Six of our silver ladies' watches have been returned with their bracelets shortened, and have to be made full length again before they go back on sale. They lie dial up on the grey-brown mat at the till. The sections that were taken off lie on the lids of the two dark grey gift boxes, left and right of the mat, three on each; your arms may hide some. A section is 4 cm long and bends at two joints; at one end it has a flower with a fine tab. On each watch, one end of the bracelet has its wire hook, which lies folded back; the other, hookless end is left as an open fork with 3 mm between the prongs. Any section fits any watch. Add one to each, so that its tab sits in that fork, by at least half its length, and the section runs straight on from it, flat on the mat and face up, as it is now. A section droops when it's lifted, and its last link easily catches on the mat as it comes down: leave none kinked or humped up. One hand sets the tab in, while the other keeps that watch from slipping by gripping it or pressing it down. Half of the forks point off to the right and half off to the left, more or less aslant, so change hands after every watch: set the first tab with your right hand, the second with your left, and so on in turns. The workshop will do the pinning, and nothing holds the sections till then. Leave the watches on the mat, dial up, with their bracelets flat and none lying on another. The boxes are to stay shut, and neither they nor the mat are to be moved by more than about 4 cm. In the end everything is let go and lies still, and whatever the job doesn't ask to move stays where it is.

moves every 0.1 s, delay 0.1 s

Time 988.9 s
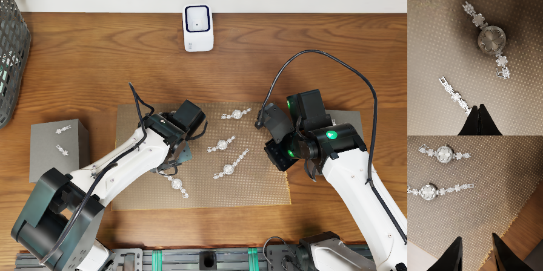C569 R548691316480594526579500562022 L484710314494598516595500532001

R527502507492501494500 L514500505506513503500
R533502506490503493500 L515500505507515502500
R541501510489506492500 L519500505508517502500
R543502510489507493500 L518502503508518503500
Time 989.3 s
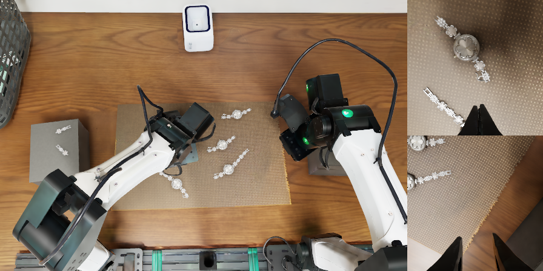C569 R558689319486597520583500556022 L488709316496597524598499520001

R543503510488507493500 L516503502508518503500
R542504508488507494500 L514504500507518503500
R543506508489509494500 L512506498507518504500
R544508508489510495500 L514506498508519503500
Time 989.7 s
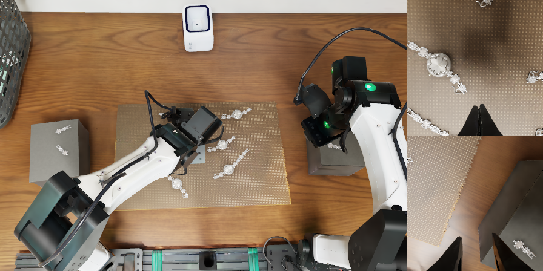C569 R571688323495599511589500546022 L494708320501594534600498503001

R541509507489510496500 L513506497508518503500
R540515506490512497500 L514507497508518503500
R539520505491514498500 L515507498509519502500
R533521502492513499500 L513507497507517502500
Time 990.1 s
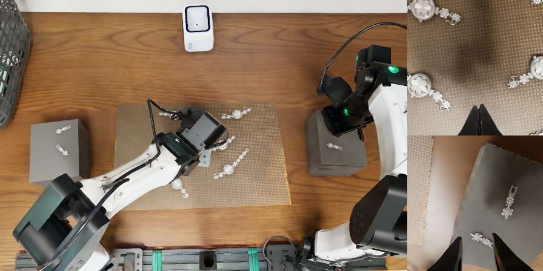C569 R585689327500600504594499533022 L499708322509590544599497486001

R519519502493508500500 L514508496508519502500
R507517504496504501500 L518508498510522500500
R501515505497502501500 L521509497511524499500
R500515503496501501500 L522510495511525499500
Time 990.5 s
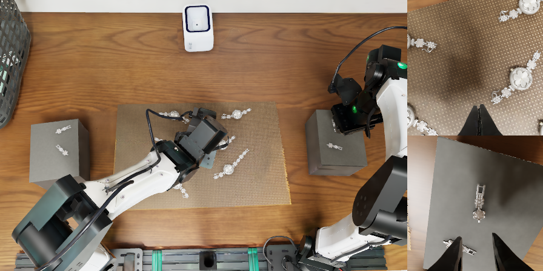C569 R591693329501600501597498525022 L505708325519582553595497470001

R499514500496501501500 L524511493510526498500
R499512499496501501500 L524513492510527497500
R499511497496501502500 L517515488504521500500
R499511497495501502500 L513522487502519501500
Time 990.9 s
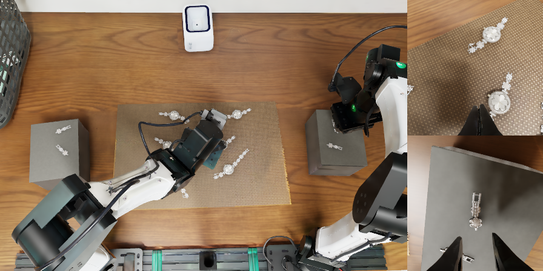C569 R591694330502600502597498524022 L512706328537570561586499450001

R499511497495500502500 L513525490503518499500
R498510497495500502500 L512527490502518499500
R499508497496500501500 L504526489499513502500
R499504498 L503524489498512501500
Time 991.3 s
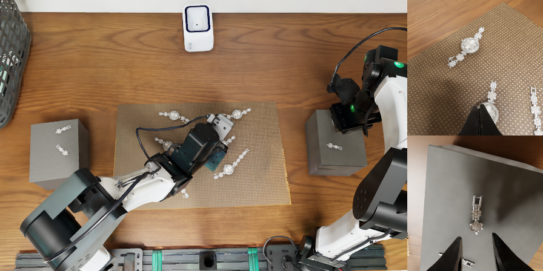C569 R591696330501600499597499524022 L516708329548564560578500437001

R500502498 L503522491500511499500
L503525491500511498500
L502528490499512499500
L502528490498512499500
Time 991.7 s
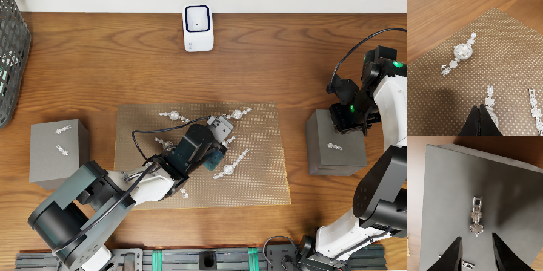C569 R591697330501600499597500524022 L518710330555559559573501431001

L501524489498510500500
L501520487497508501500
L500517487496506501500
L500516489496504501500
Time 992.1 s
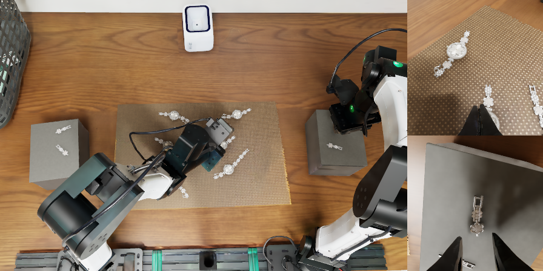C569 R591697330500600498597500524022 L518713330560557557568501427001

L499516489496503501500
L499516490496503502500
L499513491496503502500
L500507494
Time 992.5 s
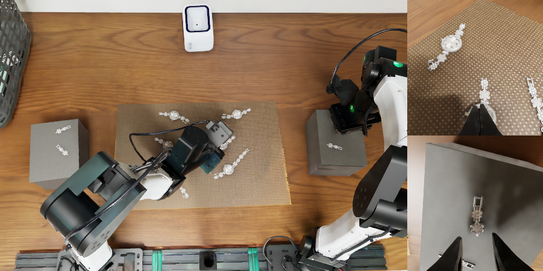C569 R591697330500600498597500524022 L518715328561558554567500425001

L500504496
L500503498
hold
hold
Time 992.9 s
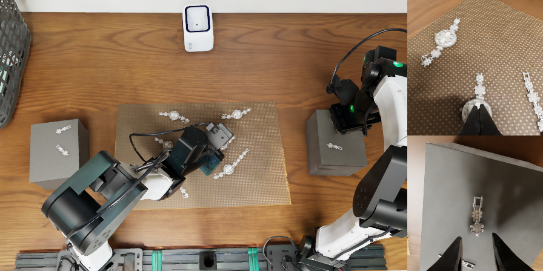C569 R591697330500600498597500524022 L518716327561559552565499424001

hold
hold
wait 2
R498502502500501500500 L503501503501498500500
R497504503500502500500 L505502506
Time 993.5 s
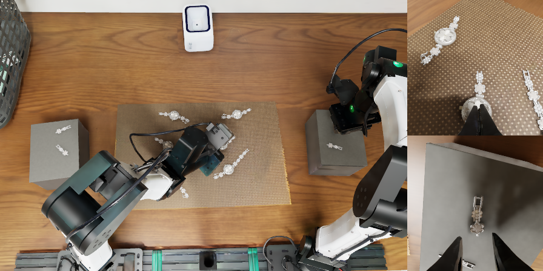C569 R591697330500600498597500524022 L518717327561560552565499424001

R497505504 L506501508501497499500
R497505503 L507498510502497498500
R498506503 L508495511503497497500
R499504502 L508494510503497497500
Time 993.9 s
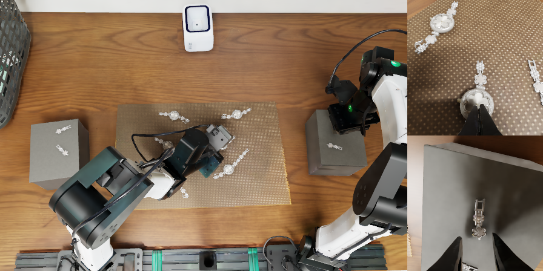C569 R591698330500600497598501522022 L518721327560562551566499424001

R498505501 L508492509503497497500
R498506500 L507492508502497497500
R498507499 L507492507502497497500
R497508498 L507492506502498497500
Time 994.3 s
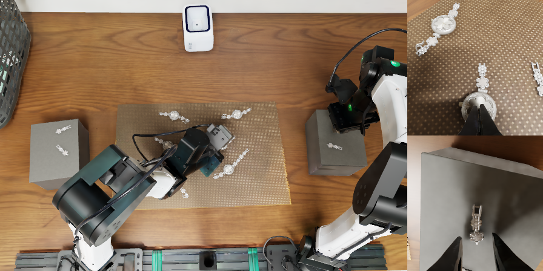C569 R591698331501600498598500521022 L518721328559562552566499425001

R497508497 L506492506502498497500
R497506498 L506492505502498498500
R497506498 L505494504
R498505498 L503496502
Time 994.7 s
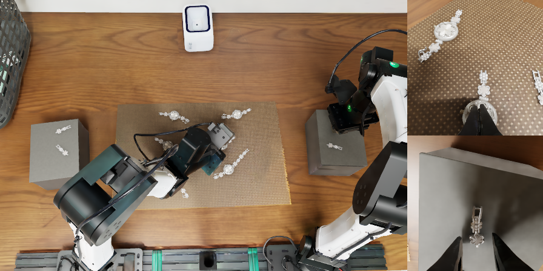C569 R591699331500600498598500521022 L519720329559560553567499426001

R497505498 L500498501
R498504498
R499502499
R499502499
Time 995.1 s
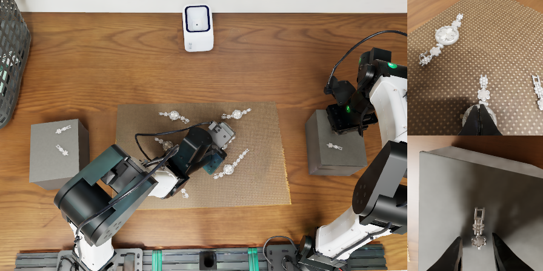C569 R591700330501600498598500522022 L520719329559560554568499427001

R499502499
R500502499500500500486
R500502499500500500486
R500502498500501500494
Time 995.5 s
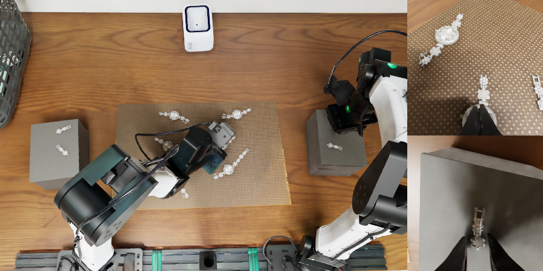C569 R591700331501600498598500522013 L520719329559560554568499427001

R500502498
R500502498
R500502498
R500499498
R500497499
R500495500
R500493500
R500490503
R500486504
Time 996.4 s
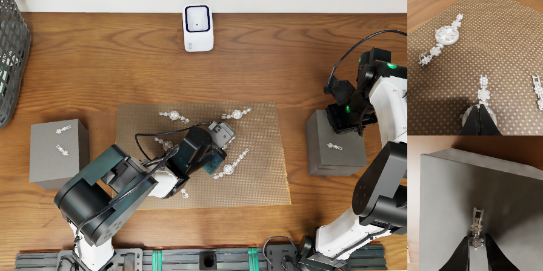C569 R590700330501600498598500521011 L520719329559560554568499427001

R501486507
R502488509
R502490508
R502490507
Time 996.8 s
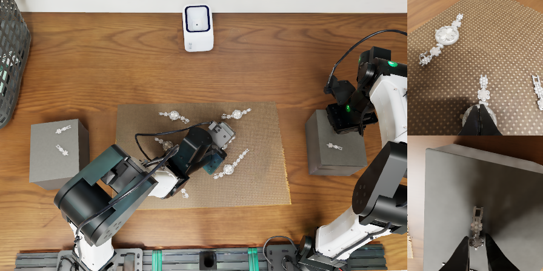C569 R590699330500600496598501521011 L520719329559560554568499427001

R502490507
R502490507
R502493506
R501496503
R500498501
